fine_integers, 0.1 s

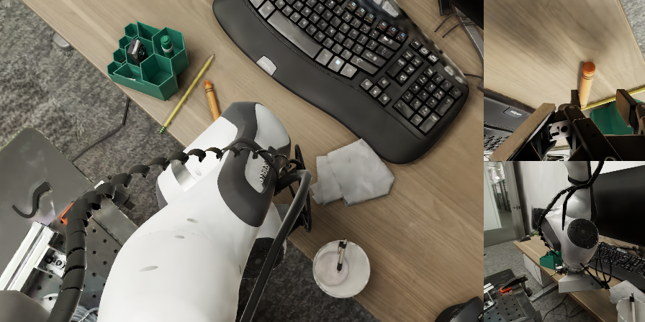R 542 71 49, 31 56 -77, -87 49 1, 43. Camera 408 -121 1052, 13 13 -98, 71 -70 0
54226,7121,4938,-12567,21637,4637,4296

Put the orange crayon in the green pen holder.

55100,7299,4111,-12556,21601,4566,4303
